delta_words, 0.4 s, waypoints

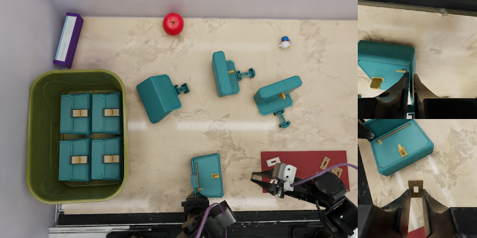R 267 767 -90, -86 45 25, 35 15 92, 20. L 85 806 -153, 8 99 8, -99 9 -9, 3. Camera 870, 4 99 12, 100 -4 0

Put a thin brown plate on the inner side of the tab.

R left 77 up 38 away 2 tipaway 10 ccw 14 tipleft 15 close 20 L right 0 tipaway 0 close 3
